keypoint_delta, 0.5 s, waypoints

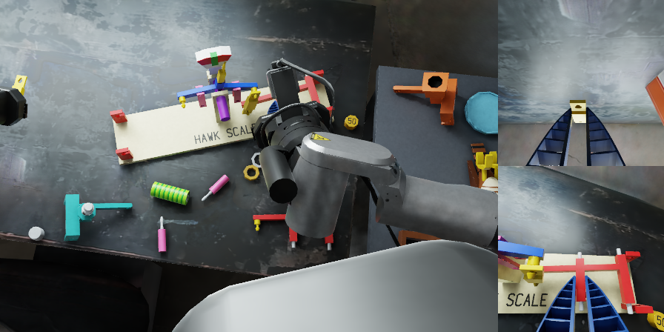R 57 825 355, -12 71 70, 96 -9 25, 12. L -397 793 358, 6 87 50, -99 -1 14, 17. Camera 869, 0 96 29, 100 0 0

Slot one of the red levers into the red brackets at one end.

R503501499512499501488501496 L501500500515500498482500503
